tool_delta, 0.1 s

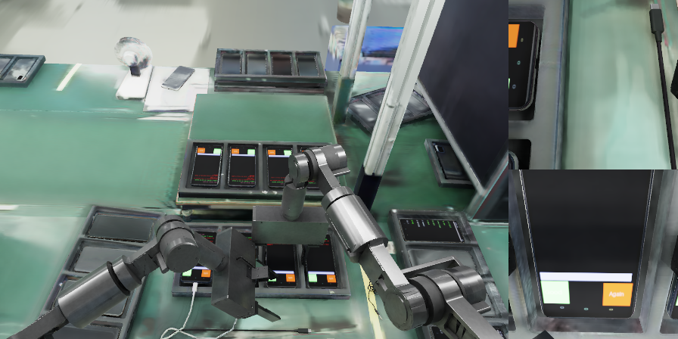R 99 876 566, -1 100 0, 100 1 0, 90. L 68 863 458, 64 77 0, -1 1 -100, 94. Camera 914, 2 71 71, 100 -3 0

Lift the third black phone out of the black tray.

R500498504500500499499 L490503505500500500499
